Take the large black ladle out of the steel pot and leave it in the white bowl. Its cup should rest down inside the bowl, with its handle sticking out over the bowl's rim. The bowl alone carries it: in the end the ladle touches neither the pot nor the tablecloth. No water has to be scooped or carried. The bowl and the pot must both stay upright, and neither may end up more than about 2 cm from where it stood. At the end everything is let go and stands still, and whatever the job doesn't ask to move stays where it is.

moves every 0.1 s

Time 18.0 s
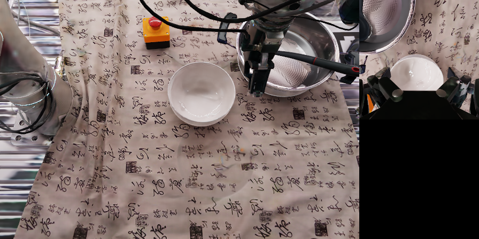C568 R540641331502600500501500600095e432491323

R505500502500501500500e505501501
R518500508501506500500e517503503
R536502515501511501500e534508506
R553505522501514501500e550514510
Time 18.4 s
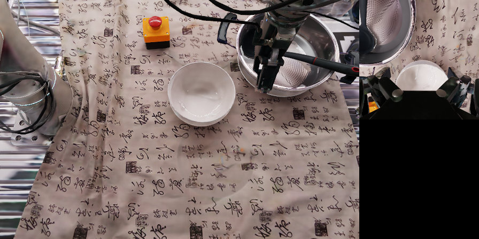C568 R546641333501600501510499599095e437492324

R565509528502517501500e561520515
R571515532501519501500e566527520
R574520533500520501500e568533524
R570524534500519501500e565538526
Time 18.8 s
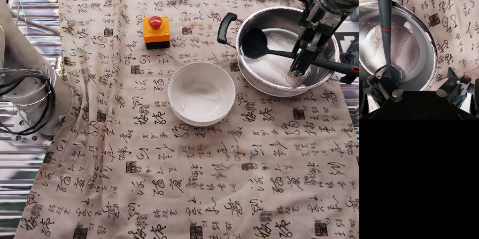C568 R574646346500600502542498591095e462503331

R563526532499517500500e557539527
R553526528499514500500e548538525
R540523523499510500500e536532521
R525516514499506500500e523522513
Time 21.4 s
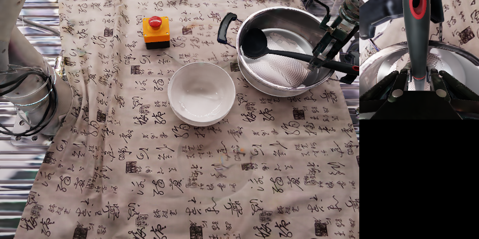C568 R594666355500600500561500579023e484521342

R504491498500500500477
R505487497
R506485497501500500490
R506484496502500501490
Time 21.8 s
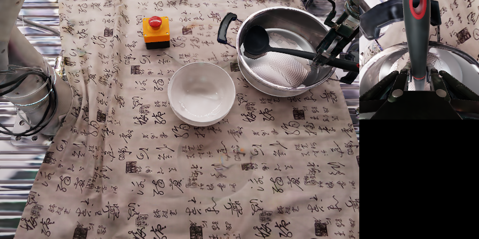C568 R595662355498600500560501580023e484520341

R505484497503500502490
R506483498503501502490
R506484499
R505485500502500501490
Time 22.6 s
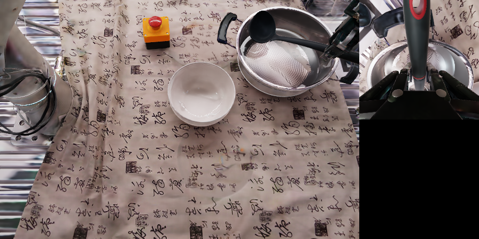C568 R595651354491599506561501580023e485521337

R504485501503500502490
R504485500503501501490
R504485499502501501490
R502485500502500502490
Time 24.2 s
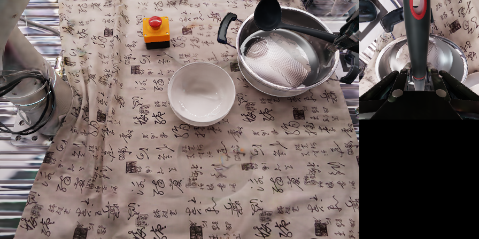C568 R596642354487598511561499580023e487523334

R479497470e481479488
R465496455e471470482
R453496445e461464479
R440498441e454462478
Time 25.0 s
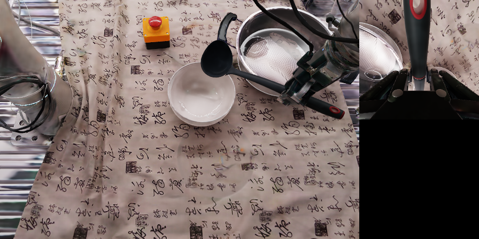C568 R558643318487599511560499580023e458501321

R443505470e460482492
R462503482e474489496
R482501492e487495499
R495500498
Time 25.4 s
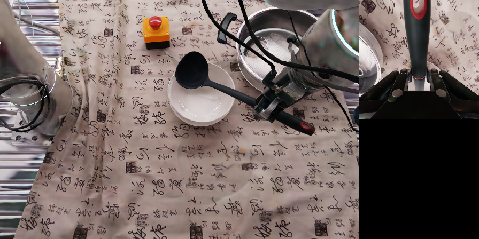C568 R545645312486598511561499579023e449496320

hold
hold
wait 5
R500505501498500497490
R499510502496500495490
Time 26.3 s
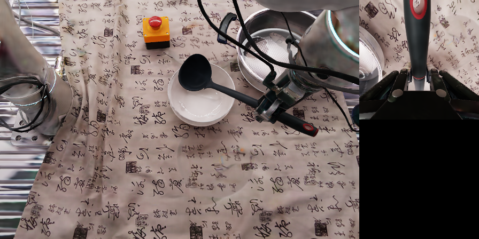C568 R547645311491599509562499579023e448496320

R492514504495499496490
R490515505495499496490
R490515505496499495490
R489515505496499496490
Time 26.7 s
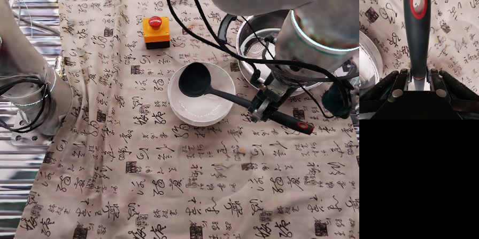C568 R546650312499600503562499579023e444495321

R488515504495499496490
R490515505495499496490
R488516505496499496490
R489516503496499496490
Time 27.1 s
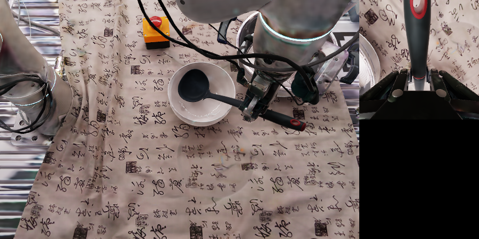C568 R545654314506600497561499579023e442494322

R489511501497500498490
R490510501498500499490
R495508501498500498490
R494508501
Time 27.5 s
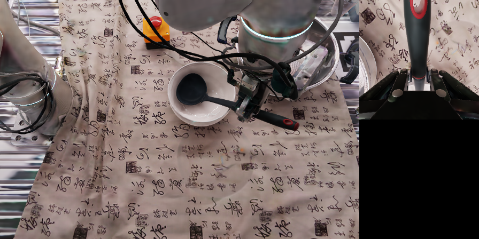C568 R543658314510599493561499579023e441494323

R494507501
R498504500
R499502500
R499501500500500500517
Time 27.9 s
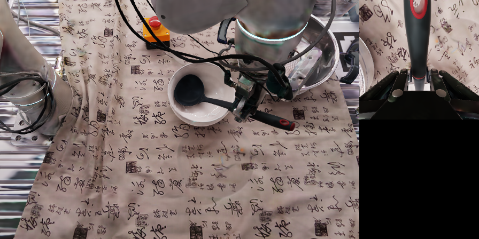C568 R542659314510599493561499579023e441494324

R500500500500500500517
R500496500500500500540
R500492500500500500535
R501487500500500500540
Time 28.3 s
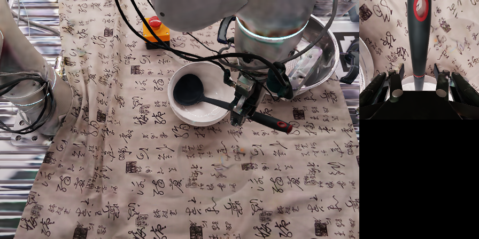C568 R541658314509599493561500579060e440493323

R502484501500500499540
R503482501500500499529
R502483501500500499516
R503488501
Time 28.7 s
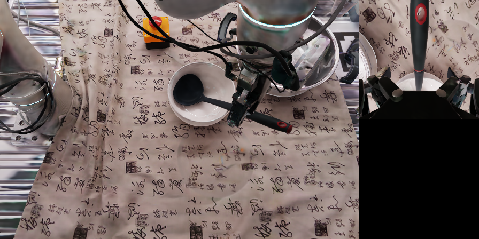C568 R542652314510599493561500579094e436492323

R502494501
hold
hold
hold
R501489499e492498499
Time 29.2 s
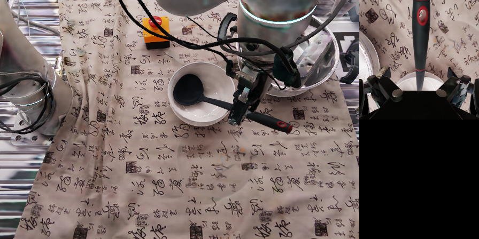C568 R541651314510599493561500579094e433492323

R502463499e475495497
R505439500e460493496
R510439503500500497500e462495496
R511463503501500496500e479497498
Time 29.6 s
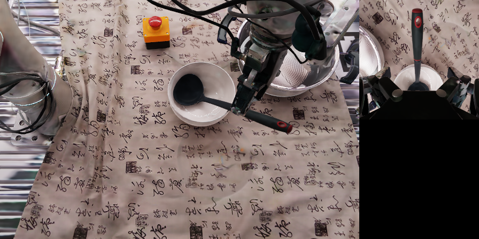C568 R540636314508599492561501579094e424490322

R506487502
hold
hold
hold
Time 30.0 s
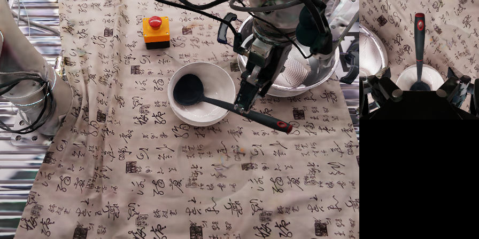C568 R542633314510599493561499579094e422490321

hold
hold
hold
hold
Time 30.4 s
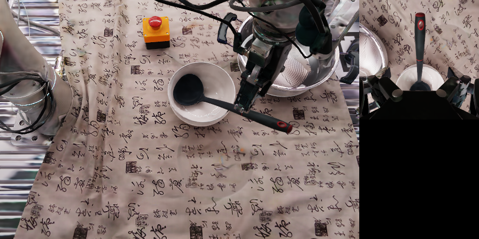C568 R542633314510599493561499579094e422490321

hold
hold
hold
hold
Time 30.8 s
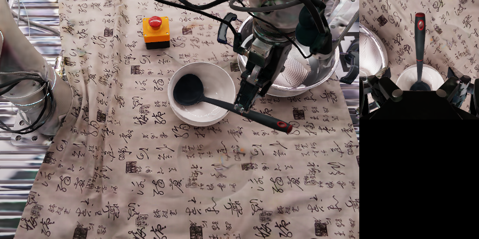C568 R542633314510599493561499579094e422490321

hold
hold
hold
hold
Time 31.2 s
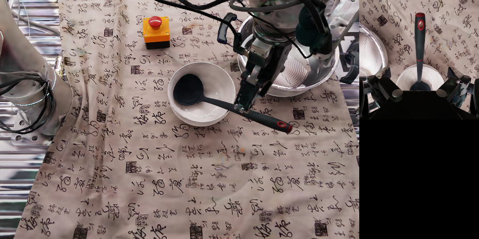C568 R542633314510599493561499579094e422490321

done
